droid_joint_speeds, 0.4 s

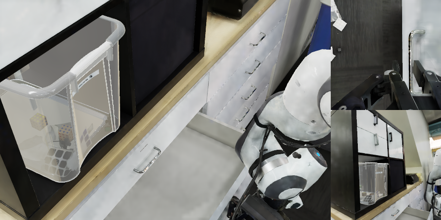R joints -21 52 -2 -120 103 152 -35, 465 -148 -242, 38 33 -87, 92 -4 39, 27. Camera 306 468 784, 39 -62 -68, -85 -53 0

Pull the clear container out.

[0.02, -0.81, 0.00, -0.49, -0.30, -0.01, 0.34, 0.55]
